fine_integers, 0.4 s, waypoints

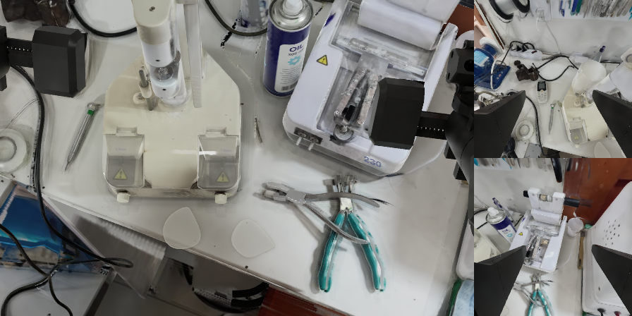R 352 -236 281, 75 -1 -67, 0 -100 1, 86. L 356 225 297, 77 -3 -63, -2 -100 2, 86. Camera 37 -52 823, 37 5 -93, 15 -99 0
35183,-23601,28106,28610,28,12812,8598,35586,22477,29698,28172,-227,13325,8600

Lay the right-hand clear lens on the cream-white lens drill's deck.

35379,-20545,24876,29034,1649,12688,8598,35586,22477,29698,28172,-227,13325,8600
